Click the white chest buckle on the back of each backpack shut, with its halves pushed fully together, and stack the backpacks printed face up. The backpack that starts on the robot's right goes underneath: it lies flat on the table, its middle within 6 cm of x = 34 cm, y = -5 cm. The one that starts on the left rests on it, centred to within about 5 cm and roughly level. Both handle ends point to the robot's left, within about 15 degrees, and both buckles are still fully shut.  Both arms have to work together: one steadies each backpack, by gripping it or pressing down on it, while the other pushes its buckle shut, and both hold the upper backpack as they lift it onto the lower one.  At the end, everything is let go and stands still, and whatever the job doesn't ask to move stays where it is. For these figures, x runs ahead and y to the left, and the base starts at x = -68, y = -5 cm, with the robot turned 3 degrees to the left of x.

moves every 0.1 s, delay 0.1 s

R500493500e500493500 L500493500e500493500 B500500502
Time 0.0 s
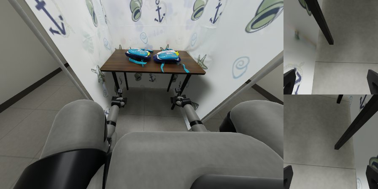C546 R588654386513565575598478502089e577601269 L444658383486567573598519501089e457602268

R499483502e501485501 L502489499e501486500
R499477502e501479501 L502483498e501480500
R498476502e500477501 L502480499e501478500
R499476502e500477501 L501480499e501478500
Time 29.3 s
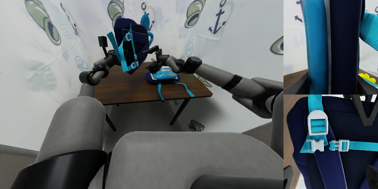C546 R505552372414520546479402503089e609548288 L476541379558479578577484438044e440594266

L502502500
hold
hold
hold
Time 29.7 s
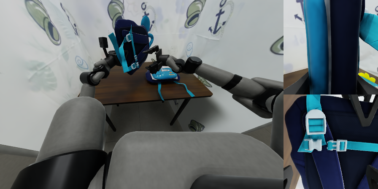C546 R505552372414520546479402503089e609548288 L476542379558479578577484438044e440594266

hold
hold
hold
hold
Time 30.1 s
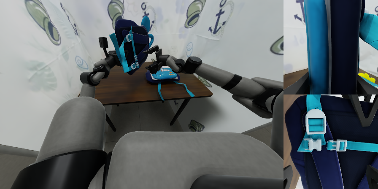C546 R505552372414520546479402503089e609548288 L476542379559479578577484438044e440594265

hold
hold
hold
hold
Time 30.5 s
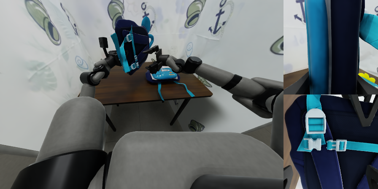C546 R505552372414520546479402503089e609548288 L477542379559479578577484438044e440594265

hold
hold
hold
hold
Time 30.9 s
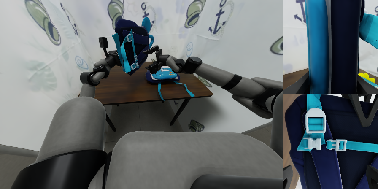C546 R505552372414520546479402503089e609548288 L477542379559479578577484438044e440594265

hold
hold
hold
hold
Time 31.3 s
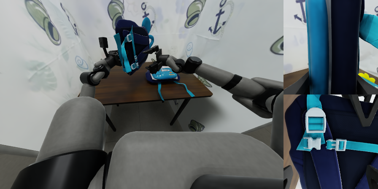C546 R505552372414520546479402503089e609548288 L477542379559479578577484438044e440594265

hold
hold
hold
hold
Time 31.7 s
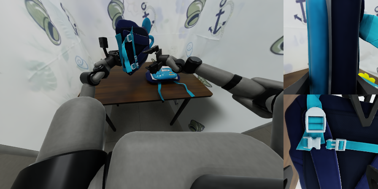C546 R505552372414520546479402503089e609548288 L477542379559479578577484438044e440594265

hold
hold
hold
hold
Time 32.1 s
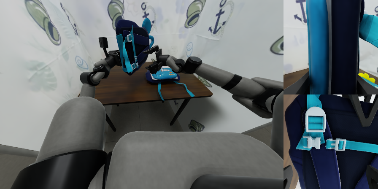C546 R505552372414520546479402503089e609548288 L477542379559479578577484438044e440594265

hold
hold
hold
hold
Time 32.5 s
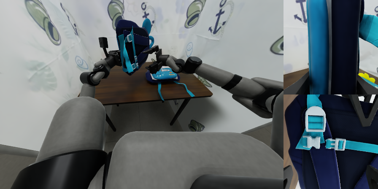C546 R505552372414520546479402503089e609548288 L477542379559479578577484438044e440594265

hold
hold
R493503503499502501500
R486506506497503501500
